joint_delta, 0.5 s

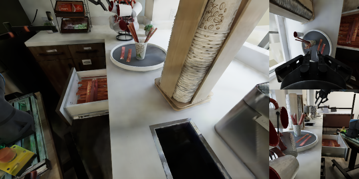R joints -178 -91 93 -122 -104 113, 591 91 338, 49 -23 -84, -76 36 -54, 20. Camera 271 -527 403, 47 56 -68, 78 -63 2

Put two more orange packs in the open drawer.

R423531507441616146499
